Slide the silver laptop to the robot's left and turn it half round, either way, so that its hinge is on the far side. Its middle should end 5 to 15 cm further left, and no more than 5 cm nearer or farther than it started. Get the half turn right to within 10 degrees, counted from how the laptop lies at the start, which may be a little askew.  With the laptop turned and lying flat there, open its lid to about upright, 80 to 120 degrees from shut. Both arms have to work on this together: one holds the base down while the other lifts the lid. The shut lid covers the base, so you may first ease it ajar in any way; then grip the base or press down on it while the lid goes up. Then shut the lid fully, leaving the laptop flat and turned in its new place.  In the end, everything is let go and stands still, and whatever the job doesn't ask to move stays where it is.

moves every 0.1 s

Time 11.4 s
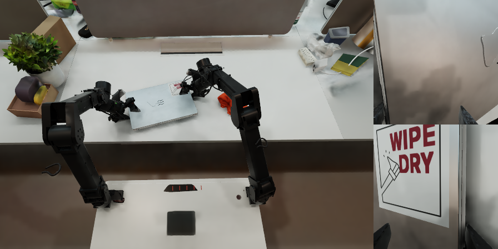C562 R497711405441580511580556522063 L439710374554581522578442525063

R445460465503471525500 L537466473511488486500
R445461464503472525500 L536467476512487487500
R446461463502472525500 L535468479513486488500
R447462463501474525500 L533468487513486488500
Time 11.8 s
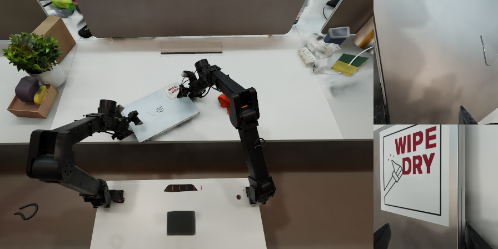C562 R493711401436577504571558540063 L445710356546582534570443543063

R450463463500476524500 L531467493514487489500
R454463466498479523500 L527466505515492489500
R457464467496482522500 L524466514515495489500
R466476474495487518500 L518475520514498491500
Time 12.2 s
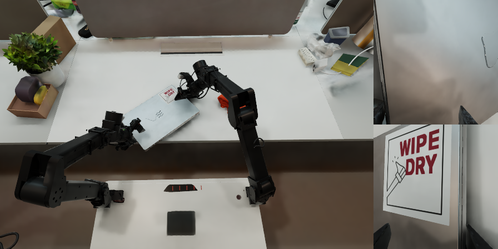C562 R491711399433574499564558549063 L448710348540583540564444553063

R473486479495491514500 L514485520513500493500
R485492489497495510500 L507490516510500496500
R497498499498499505500 L501494511506499498500
R510498509501501503500 L492493504505498499500
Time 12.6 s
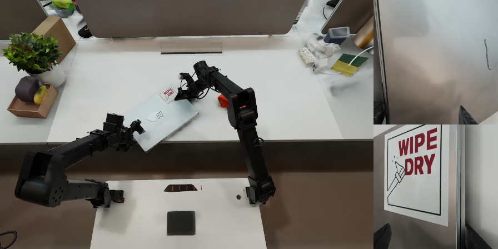C562 R490711399431572498562560550062 L447711348539582541563443553062

R522498519504504501500 L483494497504498500500
R522493519505505500500 L484490495503499501500
R516487514504504500500 L490487493
R509476501500503499500 L492478500500504500500
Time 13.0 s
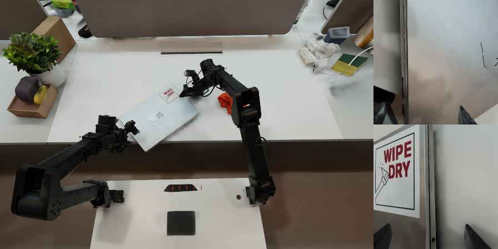C562 R497711404431572503564559549062 L443708346538581544563442553062

R508466494497504498500 L489472507501508500500
R508468483493509497500 L489478515500517500500
R506478472490513496500 L491486519499524500500
R503486458486519495500 L492492527499533500500
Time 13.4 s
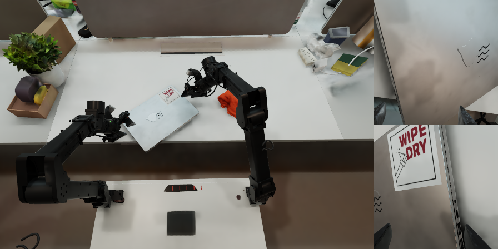C562 R500703397435576503571560538062 L438700352545582536570443542062

R501487451485523496500 L493492533499539499500
R500487454486526497500 L496495534501540499500
R500490459488528497500 L498496531504539498500
R496494466492532498500 L502498529507536497500
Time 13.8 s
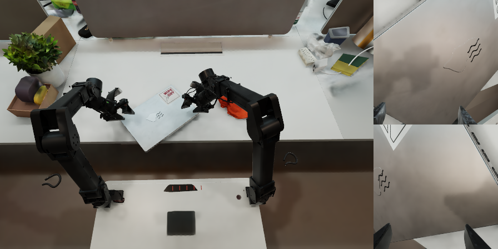C562 R500701374443582507582557499062 L435699369557581509582442500062

R492496471495536499500 L505500529509533496500
R484497477499541501500 L510502530511533494500
R479499479501545501500 L513504531512533493500
R476499483503545502500 L515505528511531492500
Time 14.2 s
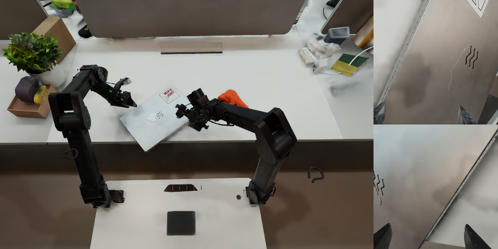C562 R494702361455584529574554460062 L437702383562578495570441460062

R478499487505544502500 L514504524510528493500
R485499493505535502500 L512502516507521494500
R491498497504527502500 L509499509505515495500
R498499502503516502500 L506497503502508496500
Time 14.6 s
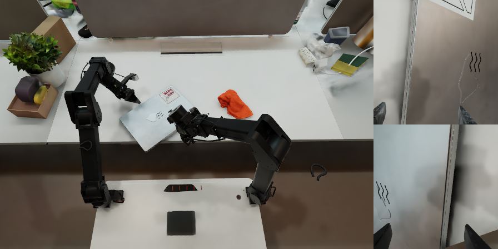C562 R488703355468583547555556438062 L441704390564576486554443439062

R501496504502508501500 L503496499500503497500
R502496506502504501500 L502496498
R502496505502503500500 L502496499
R501496505 L502496499
